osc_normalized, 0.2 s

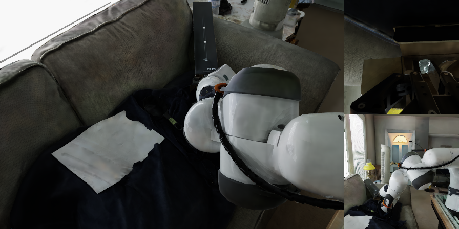R 666 -286 123, 48 -70 -53, 82 58 -1, 20. Camera 213 398 818, 46 -48 -74, -72 -69 0

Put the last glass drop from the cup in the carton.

[-0.042, 0.049, 0.036, 0.004, 0.003, -0.002, 0.52]
